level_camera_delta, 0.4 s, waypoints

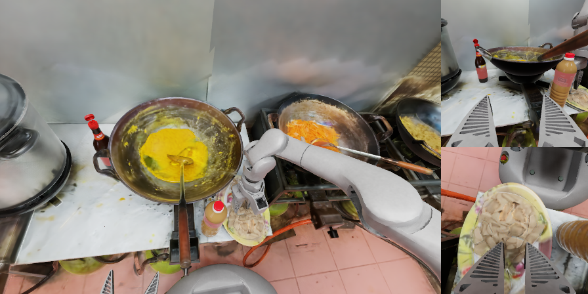R 206 829 289, 6 99 -9, -93 3 -36, 42. L -127 666 38, 3 35 94, 100 -1 -3, 105. Camera 885, 12 81 57, 99 -14 0

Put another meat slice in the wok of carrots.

R502511495500500500496 L500500500500500500501
